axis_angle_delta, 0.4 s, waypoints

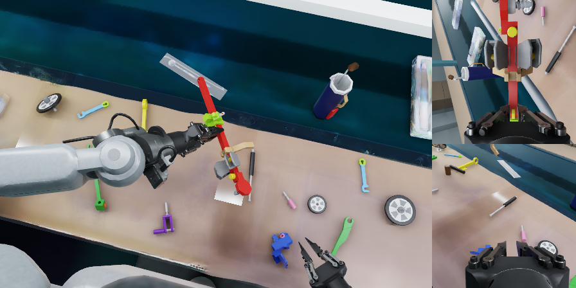R 223 -234 99, 62 51 -60, 71 -69 14, 20. L 420 34 210, 55 -58 -60, -42 44 -80, 14. Camera 136 -28 1060, 28 7 -96, 24 -97 0

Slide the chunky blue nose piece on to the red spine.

right position: -6.8 1.0 -3.5; rotation: -0.16 0.98 -0.15 16.4; gripper: 1.9
left position: -5.4 -0.1 -0.5; rotation: -0.38 -0.51 -0.77 20.8; gripper: 0.0
